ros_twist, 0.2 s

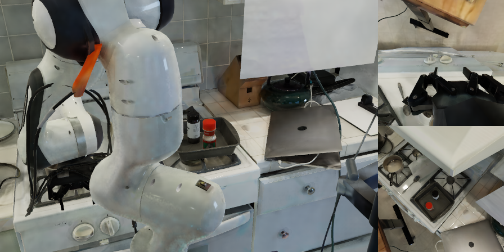R 302 246 25, 1 3 -100, -33 95 3, 77. Camera -571 -57 748, 88 -1 -48, -1 -100 0

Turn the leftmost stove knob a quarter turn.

twist: {linear: {x: -0.002, y: 0.002, z: -0.001}, angular: {x: 0.01, y: 0.02, z: -0.01}}
gripper: {position: 0.086}
